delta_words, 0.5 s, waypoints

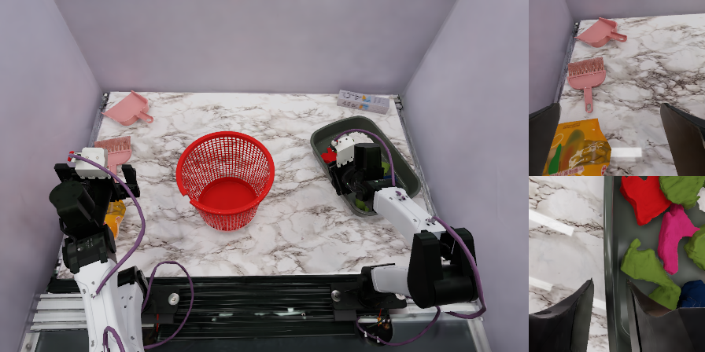R 265 864 508, -21 70 69, 89 -16 43, 34. L -348 713 429, -8 17 98, 99 8 7, 104. Camera 958, 4 86 51, 100 -4 0

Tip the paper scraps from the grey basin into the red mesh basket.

R right 1 tipaway 0 close 1 L left 40 down 25 near 40 tipaway 6 ccw 4 tipright 2
